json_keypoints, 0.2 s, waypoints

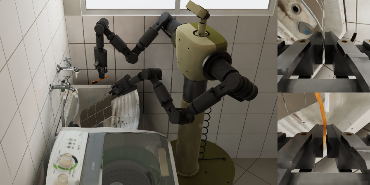R 471 -385 442, 0 -7 -100, 45 -89 6, 4. L 463 -169 447, 39 -64 -67, 42 -52 74, 2. Camera 871 1411 1560, -28 -78 -56, -94 34 0
{"right": {"points": [470.1, -376.7, 561.5, 465.2, -374.0, 441.0, 475.9, -395.3, 442.5]}, "left": {"points": [416.8, -92.9, 527.1, 468.0, -175.0, 455.3, 458.5, -163.3, 438.7]}}

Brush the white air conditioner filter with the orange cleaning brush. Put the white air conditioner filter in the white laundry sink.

{"right": {"points": [468.8, -384.8, 555.4, 464.8, -384.6, 435.1, 472.6, -403.0, 436.4]}, "left": {"points": [418.2, -94.0, 511.4, 469.8, -175.3, 439.1, 461.2, -165.1, 424.2]}}
